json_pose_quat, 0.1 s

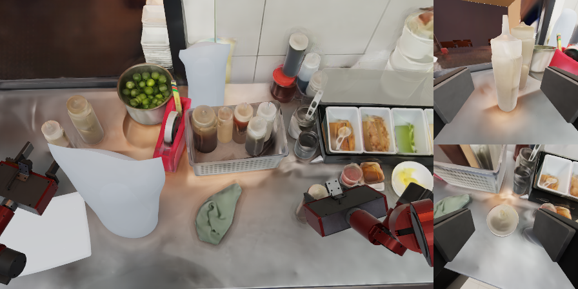R 396 -273 187, 59 17 -79, 28 -96 1, 69. L 553 417 122, 92 -38 -12, -38 -92 0, 78. Camera 65 -11 1197, 42 -2 -91, -4 -100 0
{"right": {"position": [0.396, -0.273, 0.187], "rotation": [0.043, -0.936, -0.135, -0.321], "gripper": 0.069}, "left": {"position": [0.553, 0.417, 0.122], "rotation": [0.128, 0.734, -0.146, 0.650], "gripper": 0.078}}

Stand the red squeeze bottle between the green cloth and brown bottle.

{"right": {"position": [0.396, -0.273, 0.200], "rotation": [0.045, -0.936, -0.133, -0.322], "gripper": 0.068}, "left": {"rotation": [0.128, 0.735, -0.145, 0.650]}}
